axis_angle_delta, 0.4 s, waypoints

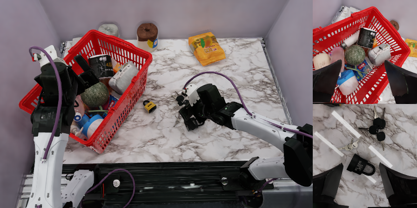R 267 -106 78, 50 43 -76, 71 -70 6, 89. L 286 311 331, 91 16 -38, 29 -91 31, 104. Camera -162 56 938, 49 -1 -87, -2 -100 0

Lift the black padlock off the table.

right position: -4.5 -2.7 -0.5; rotation: 0.30 -0.29 -0.91 29.2; gripper: 10.4
left position: 0.0 0.0 0.0
